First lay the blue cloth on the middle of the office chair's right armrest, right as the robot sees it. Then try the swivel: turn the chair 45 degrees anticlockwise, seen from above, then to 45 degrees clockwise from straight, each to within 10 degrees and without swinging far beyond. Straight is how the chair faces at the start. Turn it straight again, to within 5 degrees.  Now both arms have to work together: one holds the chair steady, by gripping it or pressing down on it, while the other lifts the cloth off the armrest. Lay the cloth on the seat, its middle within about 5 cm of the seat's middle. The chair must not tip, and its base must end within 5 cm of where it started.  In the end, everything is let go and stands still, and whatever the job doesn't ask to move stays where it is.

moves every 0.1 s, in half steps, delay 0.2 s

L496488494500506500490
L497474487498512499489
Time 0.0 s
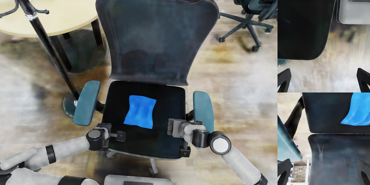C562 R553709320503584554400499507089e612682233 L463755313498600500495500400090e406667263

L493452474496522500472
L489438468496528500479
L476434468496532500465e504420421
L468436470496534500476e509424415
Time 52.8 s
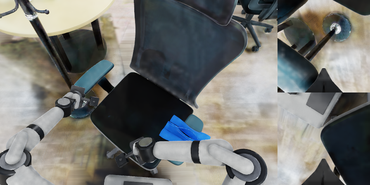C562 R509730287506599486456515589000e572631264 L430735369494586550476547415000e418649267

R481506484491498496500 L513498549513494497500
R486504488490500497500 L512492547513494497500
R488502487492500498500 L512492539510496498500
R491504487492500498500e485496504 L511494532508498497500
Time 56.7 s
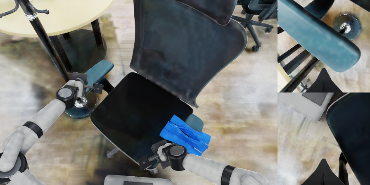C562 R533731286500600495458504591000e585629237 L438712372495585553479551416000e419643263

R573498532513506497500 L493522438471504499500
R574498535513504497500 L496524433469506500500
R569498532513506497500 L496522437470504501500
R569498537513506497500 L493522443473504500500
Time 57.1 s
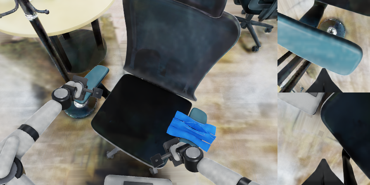C562 R545731291499600502459497591000e589632227 L439712362498592539474537411000e418641259

R571498542514504498500 L494522441471504499500
R566498542513504497500e522526482 L492524445473502500500
R561498544513506496500e523526489 L493522456480502499500
R552500539513506497500 L493522465485500499500
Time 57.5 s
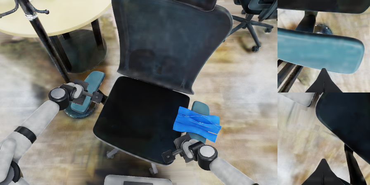C562 R557731296499600509460492591000e591634222 L440712354498597525470523408000e418639257

R542500532510502498500 L491522469487498500500
R534498530510500498500 L491522469487500500500
R529496528508502497500 L490522470487500500500
R521496520508502497500e512512499 L490522475489498499500
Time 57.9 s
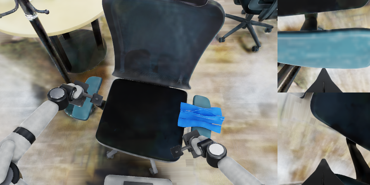C562 R566731302500599514462487592000e594638221 L441712351499598520468519407000e418639256

R519496521508500497500e513514497 L490522479491496500500
R518496518505502498500 L490522479491496500500
R514498516 L490522479492498498500
R516496517505500498500 L490524479492498498500
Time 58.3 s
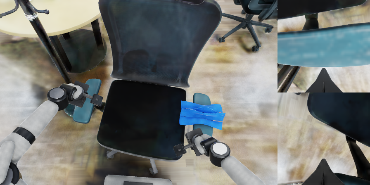C562 R569731304500599517462485591000e595639221 L441712350499598519468517407000e418639256

R518496518506500496500 L491516487494498499500
R518496518506502496500 L497508492
R517496520506502496500 L498506495
R517496520506502496500 L497506496
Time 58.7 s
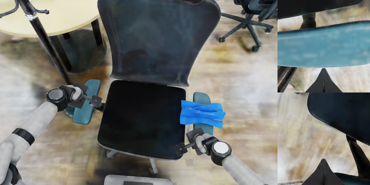C562 R570731305500599517462485591000e596639221 L440714349499599516469515406000e418639256

R514496516505500498500 L499504497
R511496514
R509494513
R509494513506500496500
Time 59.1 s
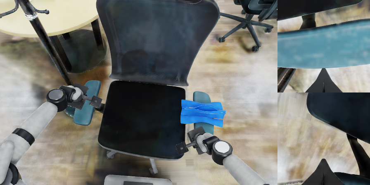C562 R571731306500599517463484591000e596639221 L440714348499599515469514406000e418639256

R509494513506500496500
R505496512
R503496508
R501496507
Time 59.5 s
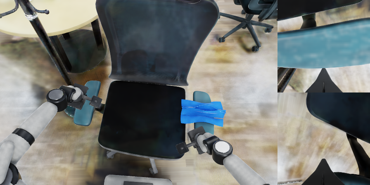C562 R572731306501598518462484591000e596639221 L440714348499599515469514406000e418639256

R500496504
R500498504
R498496504
R499498502
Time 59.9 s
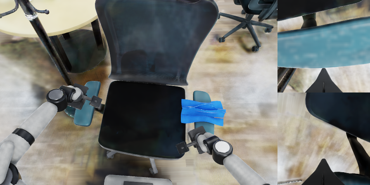C562 R572731307502598519462483591000e596639221 L440714348499599515469514406000e418639256

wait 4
R496482496498504499514 L500506500
R493464492498508499507 L499514497
R490442488496512500512 L499518497
R488438474489514499508 L502516501
R485456468489512499506 L503510504
R486454484489514499519 L501512503
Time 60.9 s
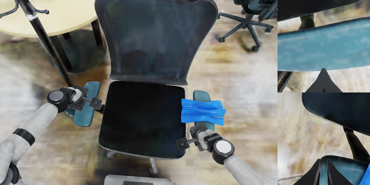C562 R572721308505598520468482593012e595639218 L440717347499599514469513406000e417640256

R487448496485518499518 L502516501
R483446503487516498510 L502518501
R491472522486516497522 L501518503
R496490543484518496521 L501520503503500504500
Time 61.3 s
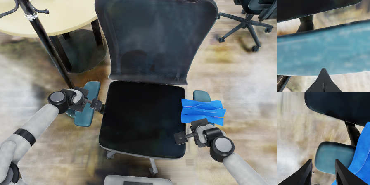C562 R569709308508598517478486596031e593636217 L440720346500599514469513406000e417640256

R496498552484516496511 L499520502
R492508547482514500519 L504520502
R495508551484516501519 L504516504
R495510549485516499511 L504516502
